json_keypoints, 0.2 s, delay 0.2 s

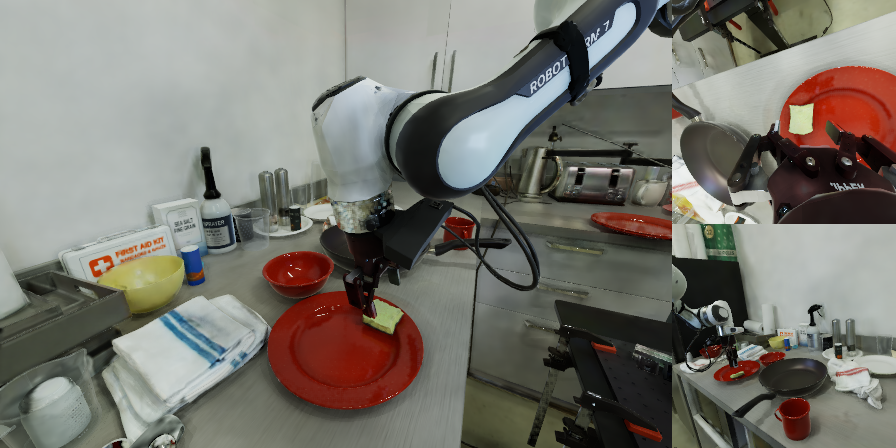R 543 195 73, -12 -25 -96, 19 94 -27, 77. Camera 419 585 356, 46 -82 -34, -87 -48 -1
{"arm": {"points": [557.7, 225.6, 188.6, 534.3, 149.6, 86.6, 552.5, 240.7, 60.3]}}

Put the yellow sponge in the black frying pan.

{"arm": {"points": [560.7, 215.6, 145.8, 538.0, 140.4, 43.1, 555.8, 231.2, 17.6]}}
